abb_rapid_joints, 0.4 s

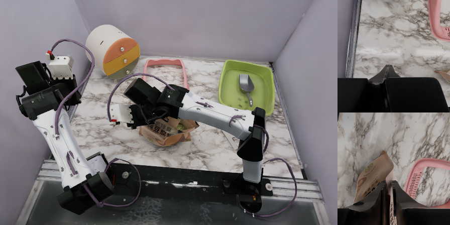R joints 72 112 113 -54 -3 -42, 161 156 216, 12 59 -80, 88 31 37, 13. L joints 36 51 70 -59 26 18, 213 386 284, 81 7 -58, 10 -100 2, 0. Camera -184 27 827, 54 3 -84, 7 -100 1
T_ROB_R: MoveAbsJ [72.1,112.0,113.4,-53.5,-3.2,-42.5], vmax, fine, tool0;
T_ROB_R: g_MoveTo 12.7;
T_ROB_L: MoveAbsJ [35.5,51.0,70.3,-58.9,26.1,17.8], vmax, fine, tool0;
T_ROB_L: g_MoveTo 0.0;

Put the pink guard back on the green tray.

T_ROB_R: MoveAbsJ [72.1,112.3,113.5,-53.1,-3.5,-42.3], vmax, fine, tool0;
T_ROB_R: g_MoveTo 53.8;
